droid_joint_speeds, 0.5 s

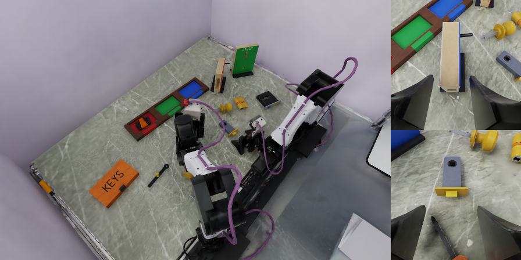R joints 85 106 42 -43 75 108, 172 -95 36, 96 -15 -25, -15 -99 -1, 78. L joints -31 85 40 22 20 9, 331 43 134, 57 -74 -36, -80 -61 0, 55. Camera -47 446 939, 36 -41 -84, -75 -67 0

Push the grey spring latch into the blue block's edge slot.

[0.00, 0.00, -0.01, -0.01, 0.02, 0.00, 0.13, 0.00, 0.00, 0.01, 0.00, -0.01, 0.00, 0.39]
